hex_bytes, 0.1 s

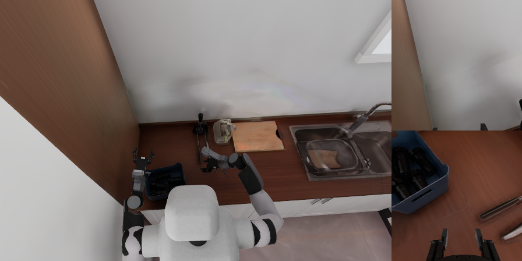R 49 1145 538, -61 75 26, 38 -1 92, 46. L -271 959 538, 5 -17 98, 98 20 -2, 70. Camera 1281, 0 82 57, 100 0 0

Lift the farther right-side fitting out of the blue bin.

88B78386C8787F57935908307F67AF811845822000
